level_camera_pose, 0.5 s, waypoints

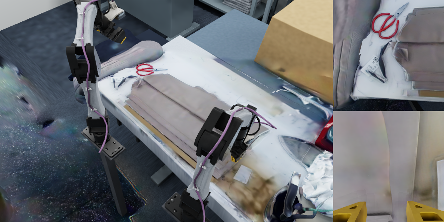R 256 1042 668, -5 100 -6, 66 -1 -75, 29. L -227 771 1104, 35 87 36, 73 -1 -68, 93. Camera 1083, 0 75 66, 100 0 0
R564761417495600494566499425029 L443693526535587536573499432093

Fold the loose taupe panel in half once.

R566765420499600498566499425028
